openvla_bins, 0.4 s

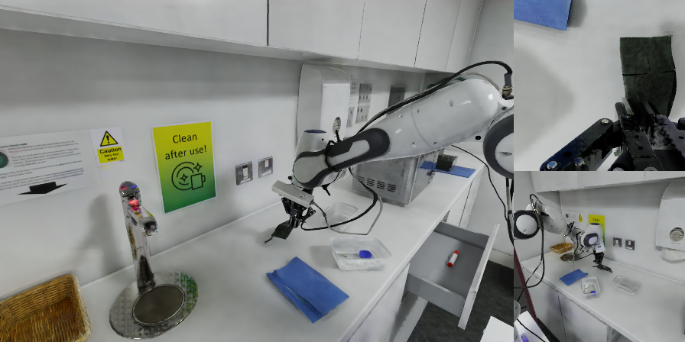R 132 188 880, -12 90 41, -77 -35 54, 13. Camera 539, 0 -95 -32

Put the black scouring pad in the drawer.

128 128 128 128 128 128 0
